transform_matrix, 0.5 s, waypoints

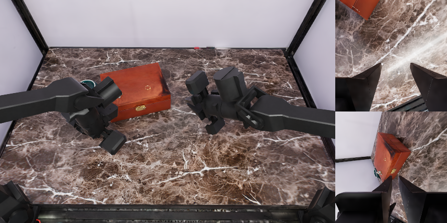R 307 -60 167, 55 62 -56, -37 -42 -83, 11. L 219 209 77, 5 -3 -100, -56 -83 0, 52. Camera -121 0 721, 58 1 -82, 2 -100 0
right matrix: 0.749 -0.366 0.553 0.307 -0.663 -0.424 0.617 -0.060 0.009 -0.828 -0.561 0.167; gripper: 0.011
left matrix: 0.828 -0.558 0.054 0.219 -0.557 -0.830 -0.031 0.209 0.062 -0.004 -0.998 0.077; gripper: 0.052

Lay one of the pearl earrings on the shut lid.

right matrix: 0.748 -0.364 0.555 0.306 -0.664 -0.418 0.620 -0.059 0.007 -0.832 -0.554 0.166; gripper: 0.012
left matrix: 0.765 -0.644 0.003 0.154 -0.644 -0.765 0.004 0.238 0.000 -0.004 -1.000 0.047
